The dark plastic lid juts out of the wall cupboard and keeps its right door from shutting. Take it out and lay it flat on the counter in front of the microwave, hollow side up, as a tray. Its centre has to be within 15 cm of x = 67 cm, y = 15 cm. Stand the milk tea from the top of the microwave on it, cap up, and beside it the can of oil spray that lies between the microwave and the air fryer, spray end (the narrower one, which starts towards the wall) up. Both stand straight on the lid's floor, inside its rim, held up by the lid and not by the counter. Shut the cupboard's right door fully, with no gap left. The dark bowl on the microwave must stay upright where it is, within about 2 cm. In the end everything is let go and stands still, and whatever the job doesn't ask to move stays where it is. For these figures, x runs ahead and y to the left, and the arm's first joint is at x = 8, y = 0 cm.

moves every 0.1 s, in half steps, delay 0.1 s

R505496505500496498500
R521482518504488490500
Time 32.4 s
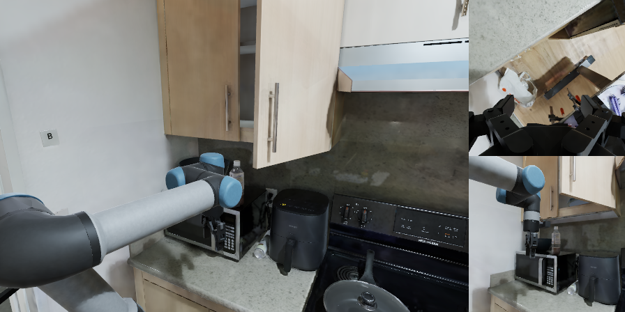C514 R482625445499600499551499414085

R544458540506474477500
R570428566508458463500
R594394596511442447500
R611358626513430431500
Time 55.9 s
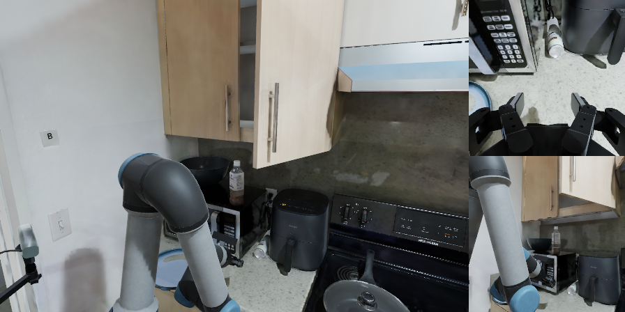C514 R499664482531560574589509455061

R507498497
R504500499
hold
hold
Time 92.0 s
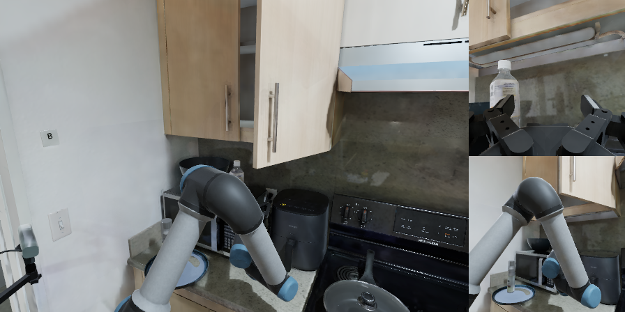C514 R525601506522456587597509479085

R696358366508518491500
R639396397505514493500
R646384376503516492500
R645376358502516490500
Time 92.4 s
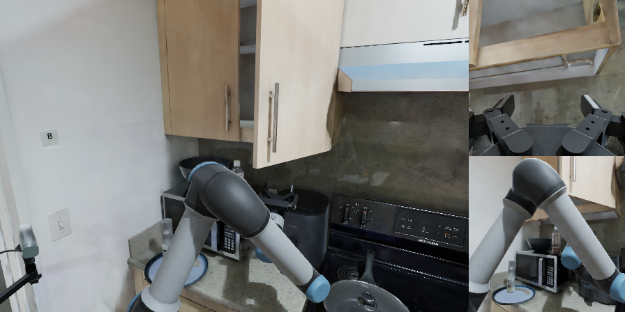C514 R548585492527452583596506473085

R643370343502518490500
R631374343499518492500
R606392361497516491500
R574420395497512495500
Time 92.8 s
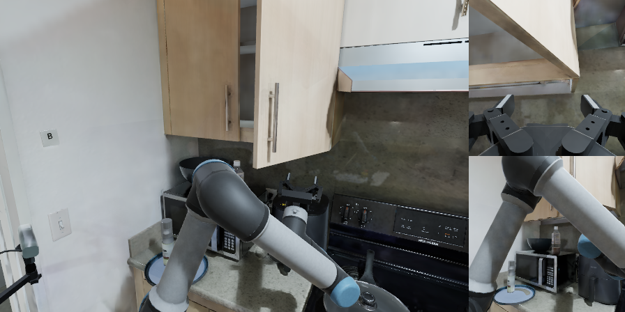C514 R565570474531450581594502466085

R546448431499508496500
R527470460
R513484480
R508490491
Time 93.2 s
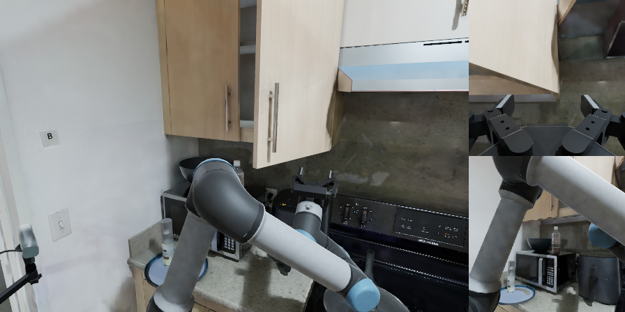C514 R572563464533450580592500462085

R505494497
R502496498
hold
hold
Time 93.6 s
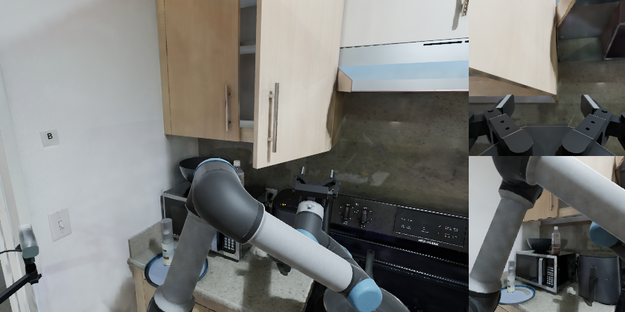C514 R572562463533450580592500462085

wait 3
R500488502
R500476502
R498466502
R495458503
R495460503
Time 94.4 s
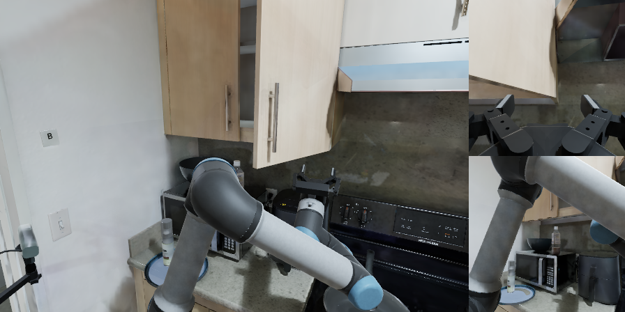C514 R573560463533450580592500462085

R495456503
R495454503
R495452503
R495452503
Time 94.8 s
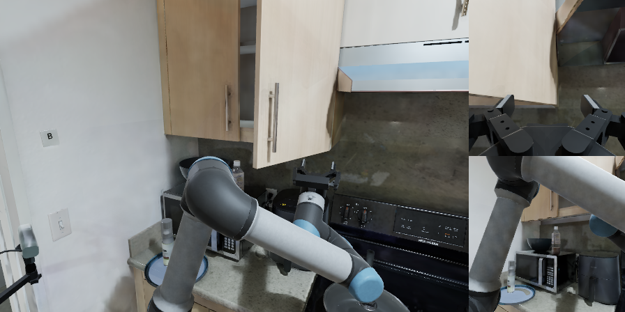C514 R572555463533450580592500462085

R495450505
R493450505
R493450505
R490452509
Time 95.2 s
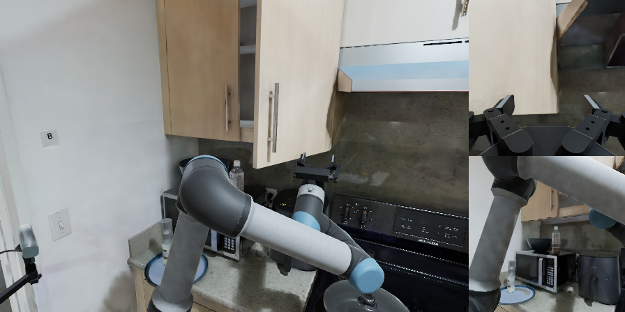C514 R572549464533450580592500462085

R488454512
R486458514
R481468519
R476478522
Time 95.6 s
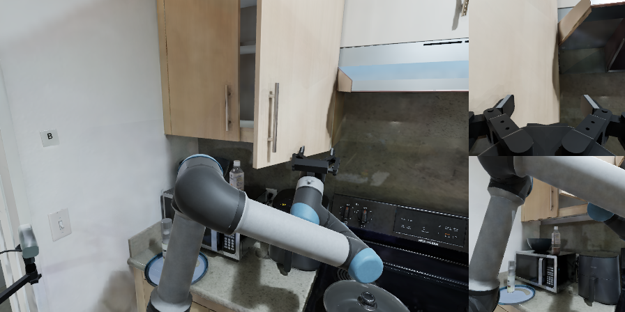C514 R571543465533450580592500462085

R471488528
R467494531498500502500
R468498531
R467500531
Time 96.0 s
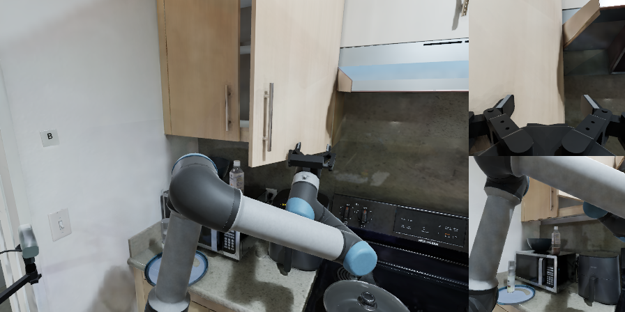C514 R568541468533450580592500462085

R466502533496502501500
R464502533
R471502528
R471504528496502501500
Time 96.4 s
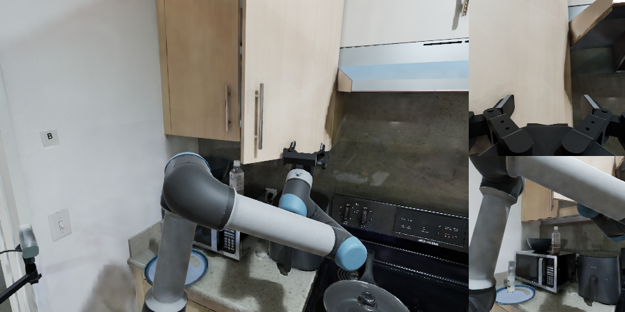C514 R564541471534451581592500461085

R471504530
R470504534495504503500
R475504528
R475504530
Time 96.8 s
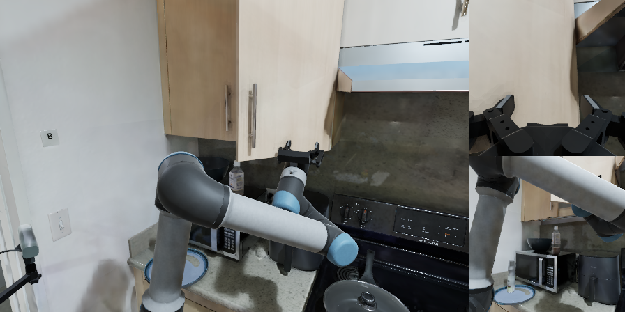C514 R561541475535453581592500460085

R474504532
R474504536498502502500
R479504529
R478504533498502502500
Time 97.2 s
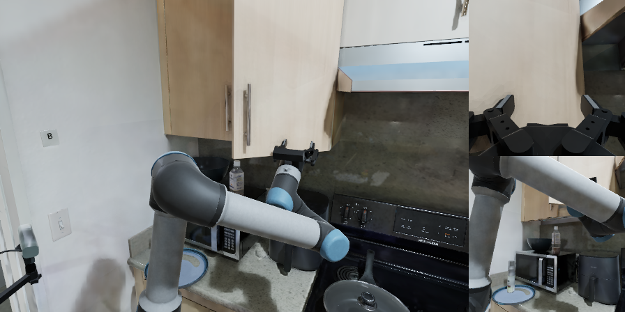C514 R558541478536454581591500459085

R478504535495502503500
R477504539
R481504531
R482504534
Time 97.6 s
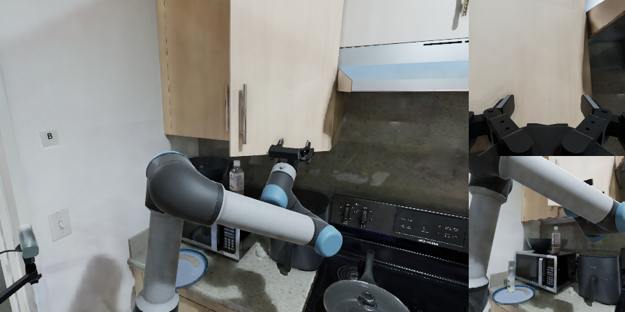C514 R556541482537455581591500459085

R482504536496502501500
R481504539
R484504534
R486504536498502502500
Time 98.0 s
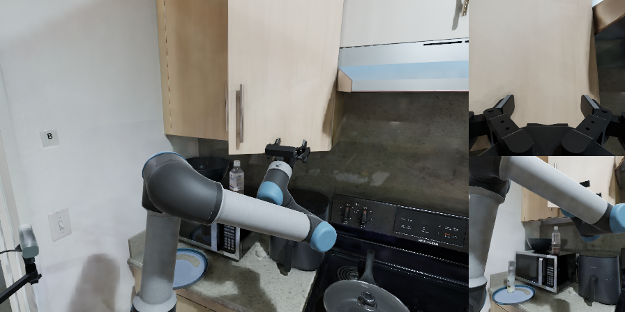C514 R554541486538456582591500458085

R486504538498502502500
R487504542496502501500
R492504537
R493506539
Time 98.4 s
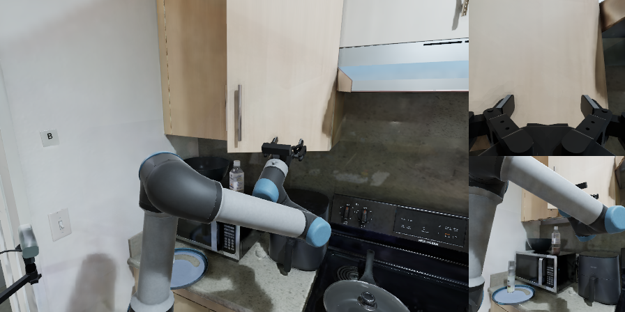C514 R552541490539457582590500457085

R493506541495502503500
R494506546
R496506538
R497506540
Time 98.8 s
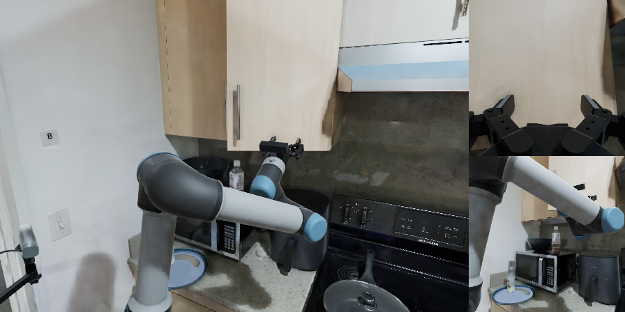C514 R551541495539459582590500457085

R497506542498502502500
R498508546496502501500
R500508538
R501508541
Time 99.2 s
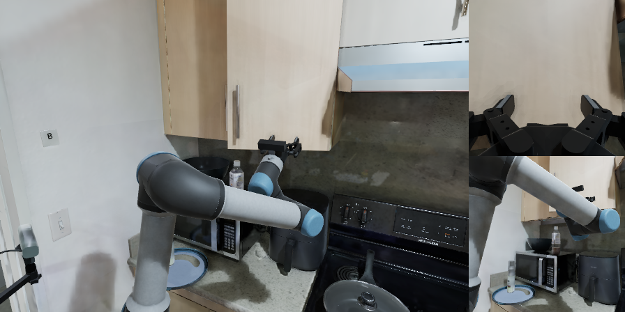C514 R550541499540460582590500456085

R501508543495502503500
R502508547
R504508539
R505508541498502502500
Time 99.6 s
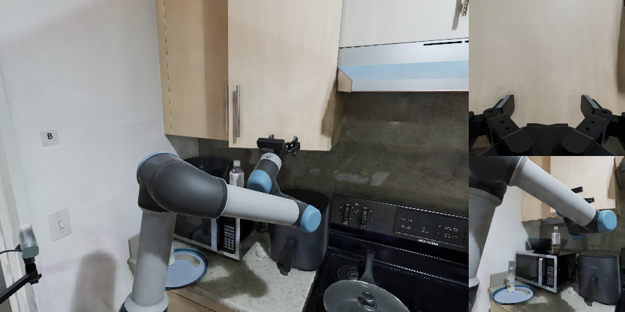C514 R550541504541461582589500455085

R505508541498502502500
R507506546496504501500
R506506537
R508506538
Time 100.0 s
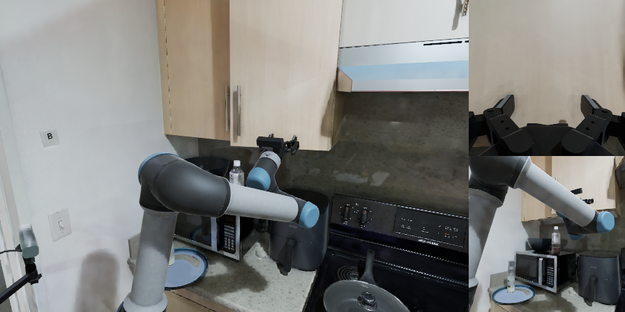C514 R550541508542462582589500455085

R508508538
R510508538497502504500
R509508534
R509508532
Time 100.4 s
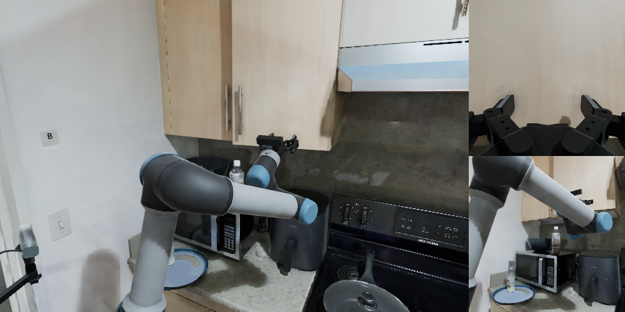C514 R551541512543463582589500454085

R509508530
R509508530
R510508528498500502500
R508508524
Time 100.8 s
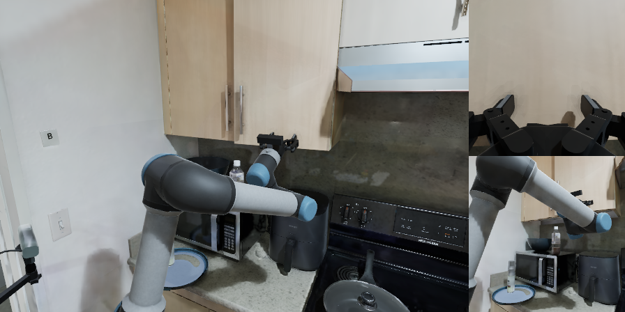C514 R552541516544464582588500453085

R506508523
R507508521
R507508519
R507508519498502502500
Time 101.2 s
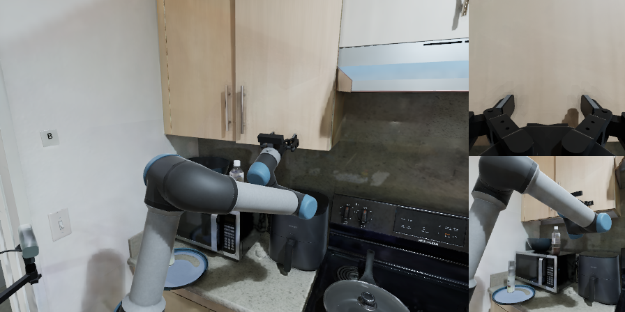C514 R553541518544464582588500453085

R507508517
R507508517
R506510515
R506510515
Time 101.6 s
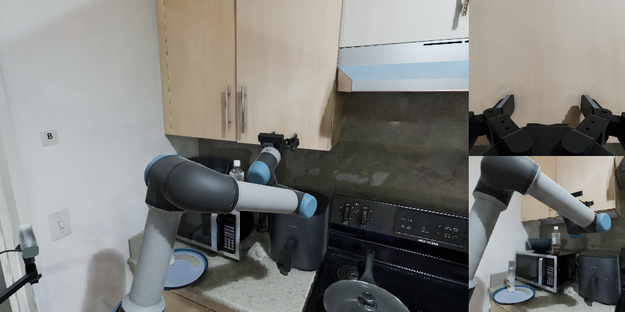C514 R553541519544465582588500453085

R506510513
R506508513
R504508513
R504508513
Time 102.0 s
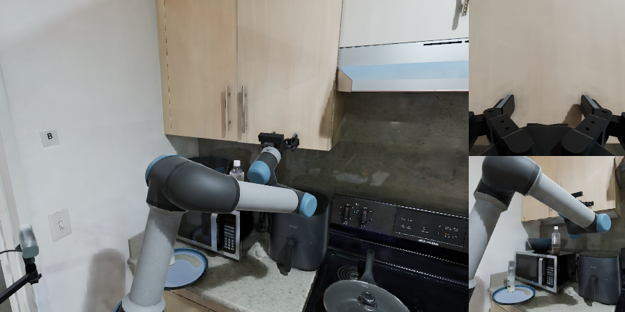C514 R554541520545465582588500453085

R504508513
R504508513
R506508513
R506508513
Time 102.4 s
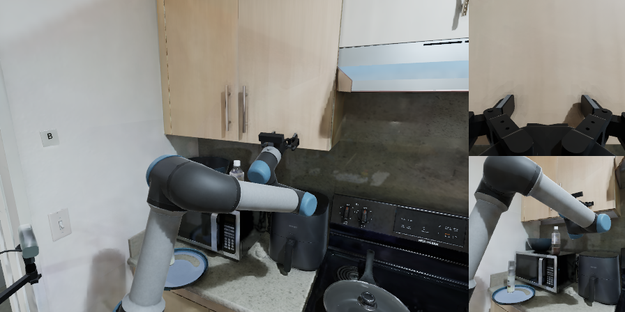C514 R554541521545465582588500452085

R506508513498500500500
R504510513
R502510511
R502510511
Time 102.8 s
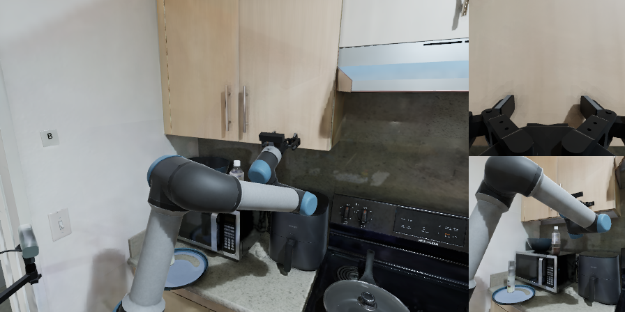C514 R555540522545465582588500452085

R503512509
R503512509
R503512507
R503512507
R503512507
R503512507
R503512507
R503512507
R503512507
R503512507
R503512507
R488520514497500504500
R444544531494500509500
R380578551489500516500
R305620565480500523500
R327606555483500519500
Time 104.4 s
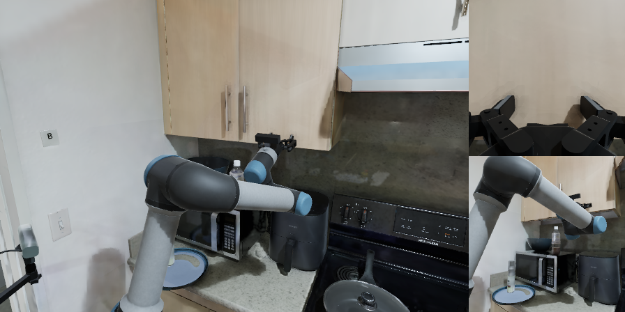C514 R549544525546467583588502452085

R500500500500500500500
R500500500500500500500
R526484492
R523490494
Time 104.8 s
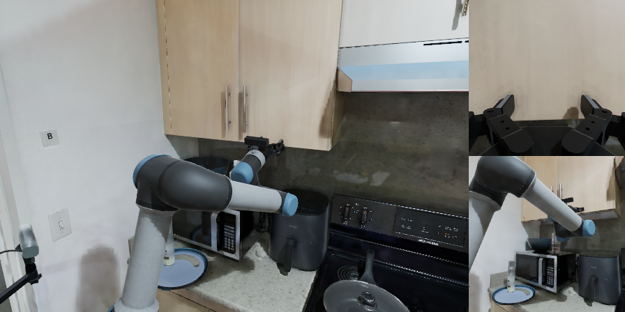C514 R542547527547470583588503452085

R512498498
R508502499
R506506501
R504506503
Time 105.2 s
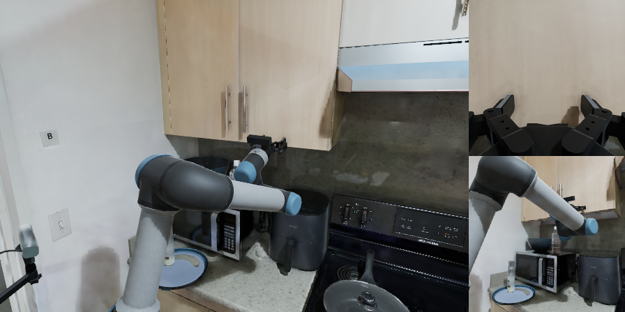C514 R544546527546469583588503452085

R504506503
R502506502
hold
hold
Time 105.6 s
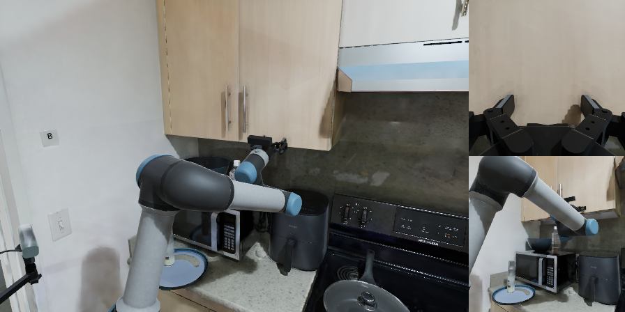C514 R544546527546469583588503452085

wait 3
R488504502
R456518507497502506500
R409542513494504509500
R352568514490506514500
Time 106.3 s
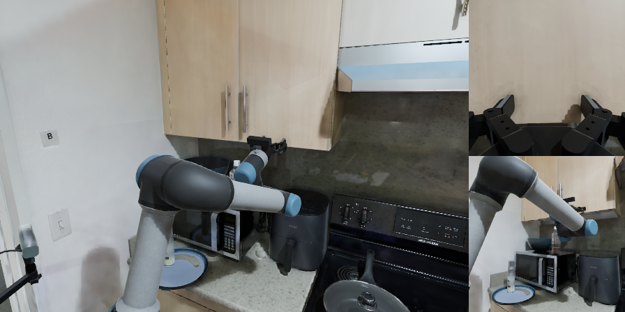C514 R543548527547470583588503452085

R298594507485508520500
R257618488478510521500
R300598483481508517500
R288610461475508514500
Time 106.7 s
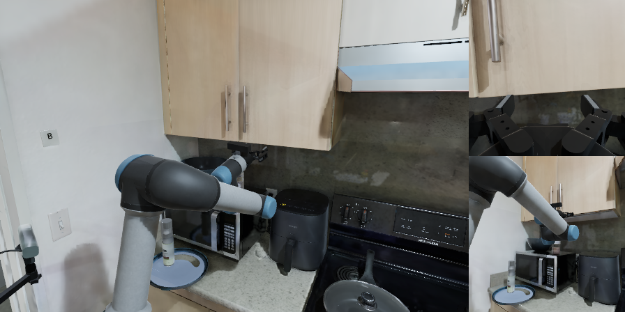C514 R522558529551478583586507449085

R284618436472508512500
R329594441478506509500
R324600422475508506500
R334596410475508504500
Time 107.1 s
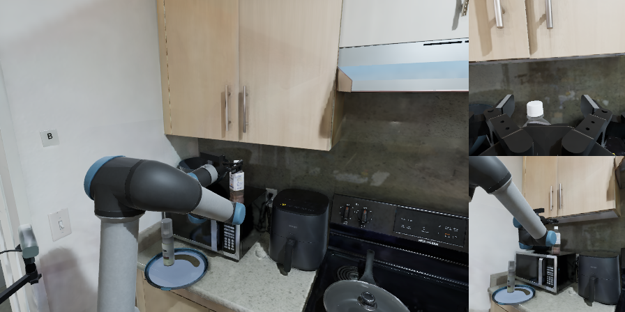C514 R498571524555489583584506445085

R347590406475508502500
R378574417480506501500
R417550438486504500500
R452528460490502498500
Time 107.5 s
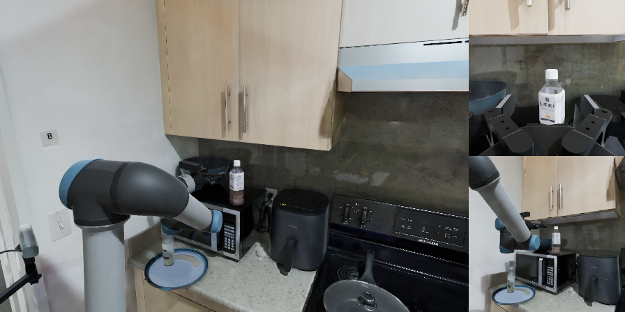C514 R480582514558498582582502442085

R473514477
R486506488
R493502493
R495500495
